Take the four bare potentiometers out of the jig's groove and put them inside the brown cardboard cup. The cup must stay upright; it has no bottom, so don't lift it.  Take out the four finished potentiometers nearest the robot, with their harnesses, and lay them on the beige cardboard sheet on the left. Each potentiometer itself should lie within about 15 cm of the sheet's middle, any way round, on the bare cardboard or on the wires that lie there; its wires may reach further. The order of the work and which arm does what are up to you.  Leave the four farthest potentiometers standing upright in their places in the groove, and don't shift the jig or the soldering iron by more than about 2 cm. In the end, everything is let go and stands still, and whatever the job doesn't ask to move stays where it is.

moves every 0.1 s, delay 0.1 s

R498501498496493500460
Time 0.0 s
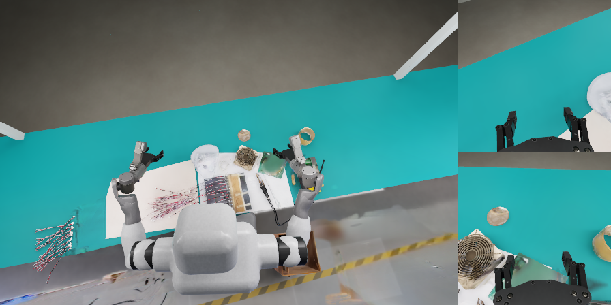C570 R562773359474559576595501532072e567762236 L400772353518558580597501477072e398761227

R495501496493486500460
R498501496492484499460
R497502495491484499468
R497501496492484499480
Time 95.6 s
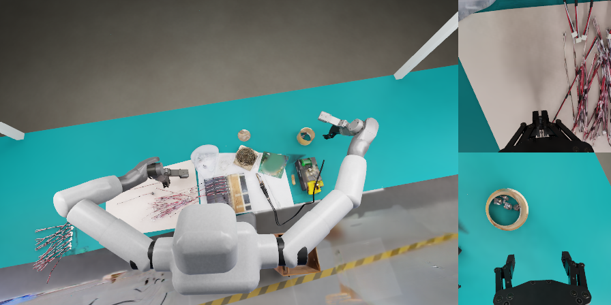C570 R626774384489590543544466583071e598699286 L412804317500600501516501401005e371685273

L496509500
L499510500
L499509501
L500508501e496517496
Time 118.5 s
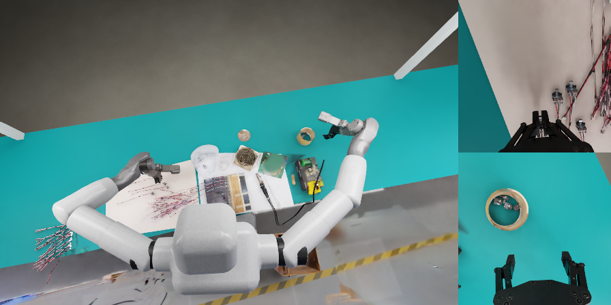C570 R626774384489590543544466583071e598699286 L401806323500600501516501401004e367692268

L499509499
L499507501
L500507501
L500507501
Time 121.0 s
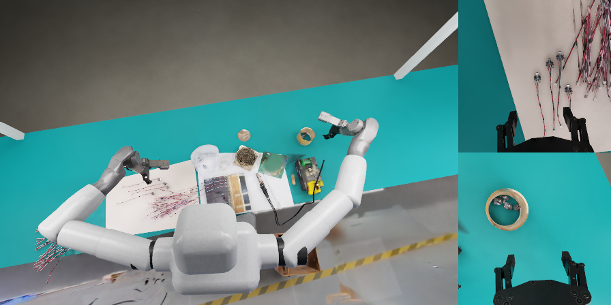C570 R626774384489590543544466583071e598699286 L393784322501600500517500401071e362690255

hold
hold
hold
hold
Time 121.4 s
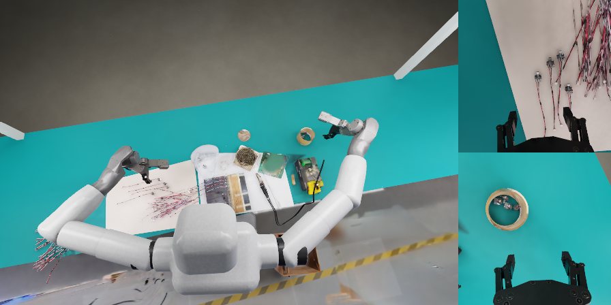C570 R626774384489590543544466583071e598699286 L393783322501600500517500401071e362690254

hold
hold
hold
hold
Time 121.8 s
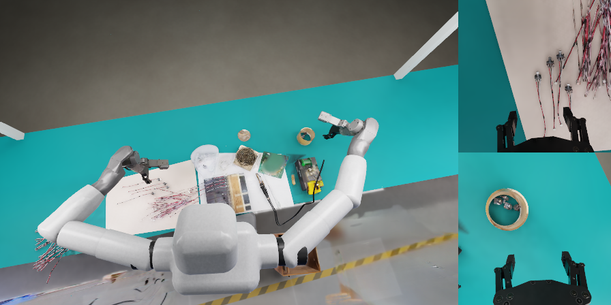C570 R626774384489590543544466583071e598699286 L393783322501600500517500401071e362690254

hold
hold
hold
hold
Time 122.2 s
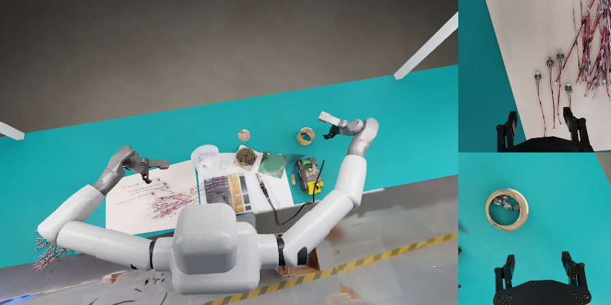C570 R626774384489590543544466583071e598699286 L393783322501600500517500401071e362690254

done
